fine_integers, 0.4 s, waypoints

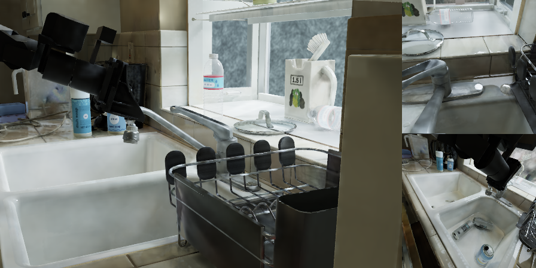R 516 -239 174, 93 -14 -34, -15 -99 0, 14. Camera 230 -1050 320, 46 86 -21, 88 -47 0
51599,-23877,17418,24994,-1900,17453,1433

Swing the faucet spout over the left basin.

52736,-17589,15486,25271,-2286,17092,1325
